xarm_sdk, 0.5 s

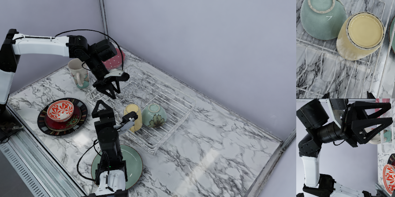R 238 -61 241, 49 87 2, 1 2 -100, 93. L 374 37 160, 12 -56 -82, -91 -38 13, 41. Camera -30 -529 865, 50 46 -73, 68 -73 0
right.set_servo_cartesian([238.2, -61.0, 241.0, -88.8, -0.1, -29.5])
right.set_gripper_position(850)
left.set_servo_cartesian([374.3, 37.4, 160.4, 171.1, -33.6, -62.3])
left.set_gripper_position(378)

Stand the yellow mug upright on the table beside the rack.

left.set_servo_cartesian([378.6, -3.8, 163.0, 177.7, -39.7, -79.8])
left.set_gripper_position(380)
